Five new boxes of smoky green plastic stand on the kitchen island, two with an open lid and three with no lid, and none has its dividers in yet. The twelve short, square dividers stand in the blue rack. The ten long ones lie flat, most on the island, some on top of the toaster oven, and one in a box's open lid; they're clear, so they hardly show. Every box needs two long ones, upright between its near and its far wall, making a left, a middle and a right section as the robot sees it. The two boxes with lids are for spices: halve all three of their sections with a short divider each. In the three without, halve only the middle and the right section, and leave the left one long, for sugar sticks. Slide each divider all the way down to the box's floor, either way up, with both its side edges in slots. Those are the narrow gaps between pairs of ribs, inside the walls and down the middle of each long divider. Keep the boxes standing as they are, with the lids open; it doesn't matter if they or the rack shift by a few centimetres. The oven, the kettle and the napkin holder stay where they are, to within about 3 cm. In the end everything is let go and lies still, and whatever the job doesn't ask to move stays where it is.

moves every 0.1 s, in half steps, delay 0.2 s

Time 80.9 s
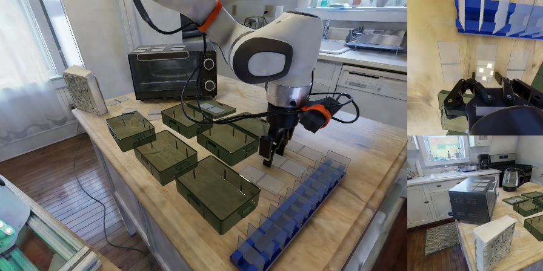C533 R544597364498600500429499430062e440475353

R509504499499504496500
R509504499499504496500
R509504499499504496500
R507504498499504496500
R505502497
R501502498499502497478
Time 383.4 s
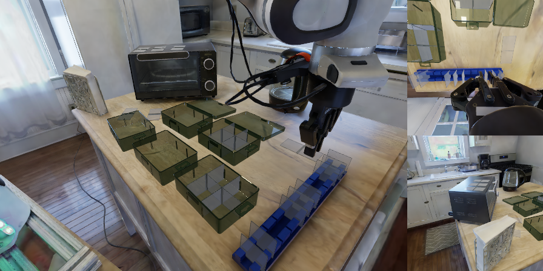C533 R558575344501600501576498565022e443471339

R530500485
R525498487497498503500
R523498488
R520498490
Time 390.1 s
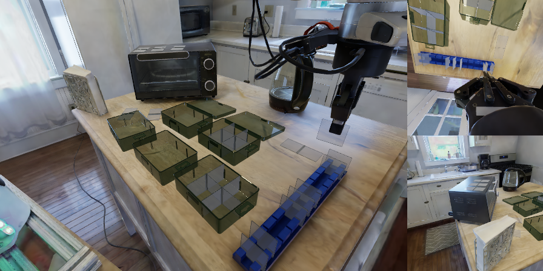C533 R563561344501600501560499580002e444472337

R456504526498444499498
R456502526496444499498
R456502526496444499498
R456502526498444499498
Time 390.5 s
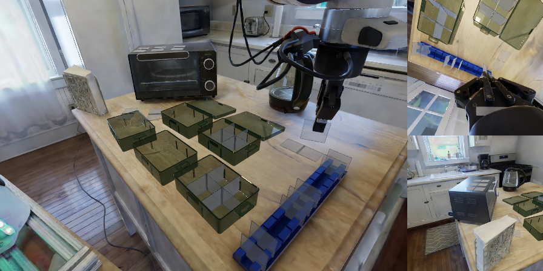C533 R557562349500600501535499594002e441468338

R457504524498444499498
R459504523498444499498
R460504521497444497498
R462504521497444497498
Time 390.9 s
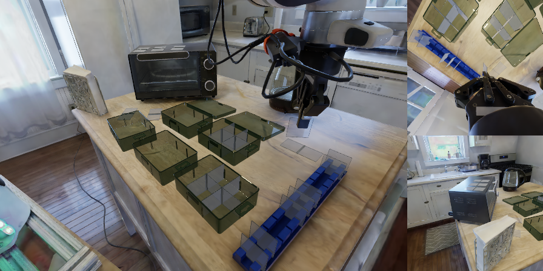C533 R551563355499600501506499600002e437464339

R462504521499444497498
R462502521498444499498
R462502519499444497498
R464502520499444497498
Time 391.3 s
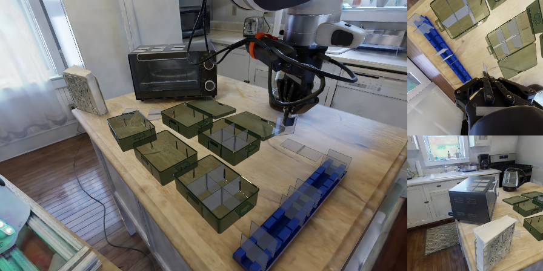C533 R544564360499600502477498597002e433460339

R464502520497444497498
R464502520497444497498
R467502519499446497498
R467504519499446497498
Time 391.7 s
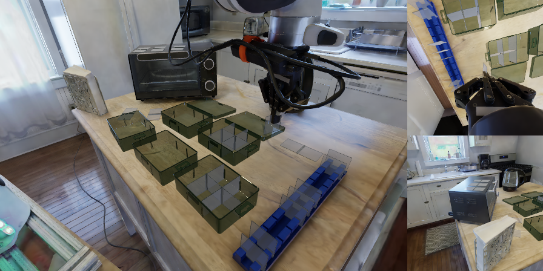C533 R538565365499600502450498586002e430457339

R469504517499446497498
R469504517499446497498
R471502518499444497498
R471502518499444497498
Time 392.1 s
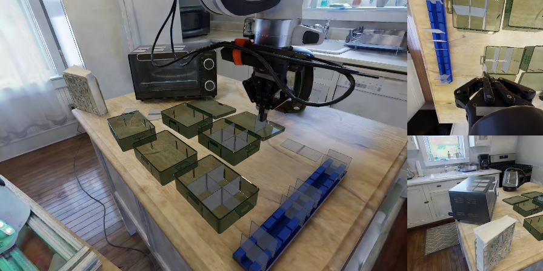C533 R532566370499600502427498569002e427454339

R471502518499446497498
R473502519499446497498
R473502519499446497498
R474502517499446497498
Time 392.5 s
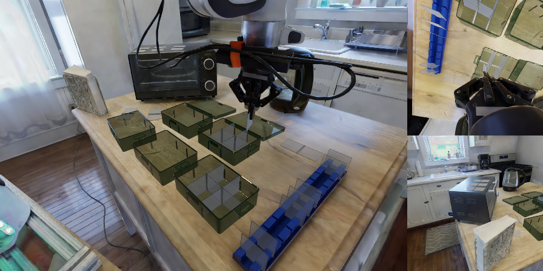C533 R526567375498600501411498545002e424453339

R474502517499446497498
R476502517499446497498
R476502517499446497498
R476502517501446498498
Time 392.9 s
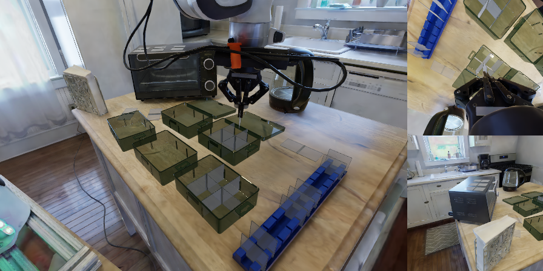C533 R520568380497600501401497517002e422451339

R477502518501446498498
R477502518501446496498
R477502518499446496498
R477502518499446497498
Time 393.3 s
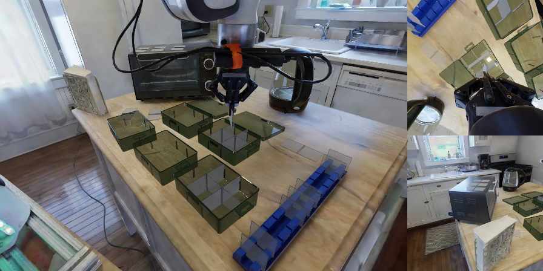C533 R514569385497600501401497488002e420450339

R477504518501446498498
R491502508501464498498
R496504505501468498498
R499504504501470496498
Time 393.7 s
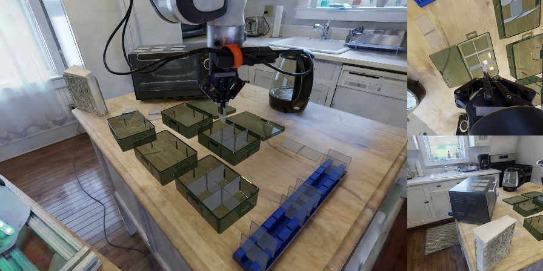C533 R508570390497600500408497462002e418449340

R498504506501470496498
R501502503501478498498
R504502501501480498498
R506502500501482498498
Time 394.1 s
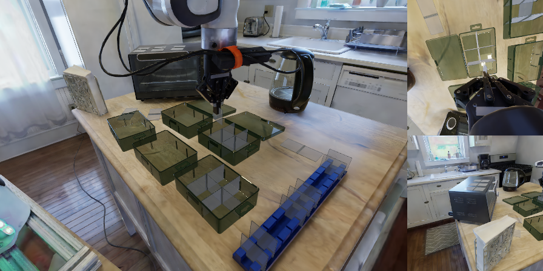C533 R506572392497600500415497448002e417448340

R506502500501482496498
R506502502499482496498
R506502500499484497498
R509500499501490498498
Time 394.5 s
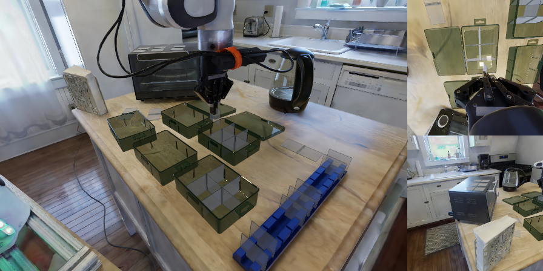C533 R504573394497600499420497439002e417448340

R514498496
R517496493
R520494492
R520494492
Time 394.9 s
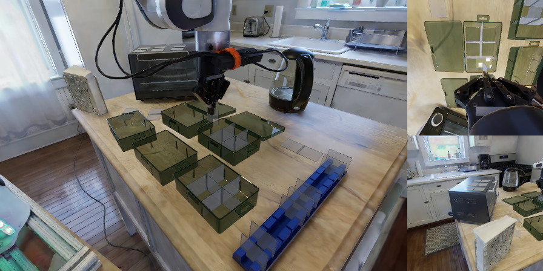C533 R503573394497600499424497436002e417448340

R517496493
R513498498
R508498501
R505500504
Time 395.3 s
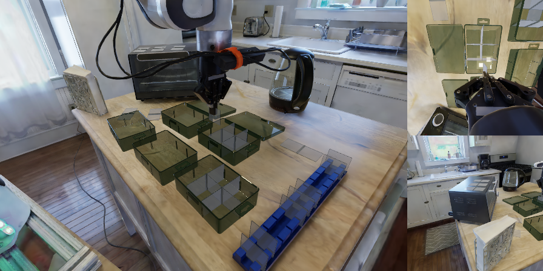C533 R504572393498600500423498436002e417448340

R505500504
R505500504
R503500503
hold
R499504502
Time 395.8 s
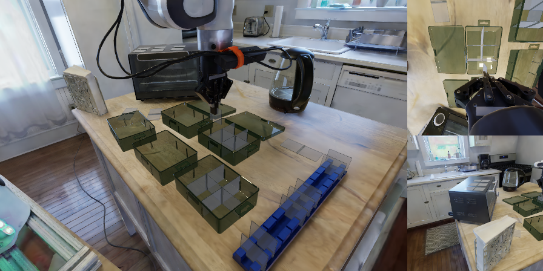C533 R505572393499600500423499436002e417448340

R499504502
R499504502
R499504502
R499504502
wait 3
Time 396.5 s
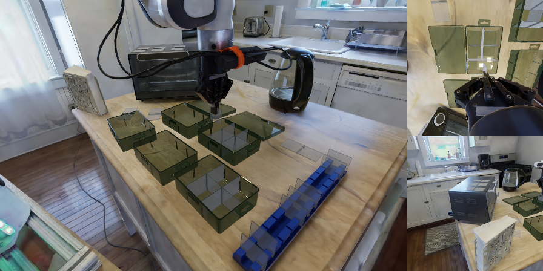C533 R505572393498600500423499436002e417448340

hold
hold
hold
R499502497
R499504497498502499498
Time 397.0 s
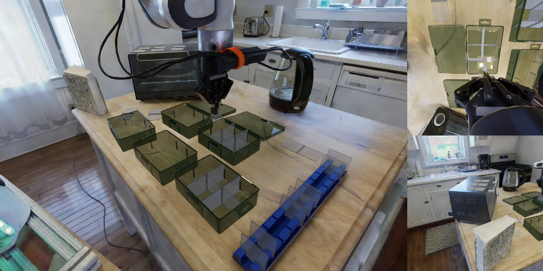C533 R505572394498600500423498436002e417448340

R499504497
R499504497
R501502496
R501502496
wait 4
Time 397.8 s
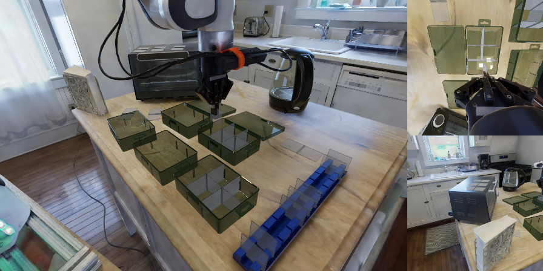C533 R505573393498600499423498436002e417448340

R500502500
R500504500
R500504500
hold
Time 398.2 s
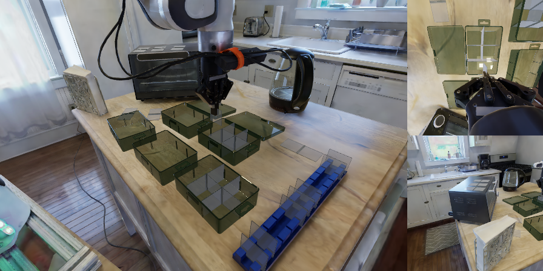C533 R505573393498600499423498437002e418448340

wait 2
R500504500
R500506500
R500504500
R500504500
hold
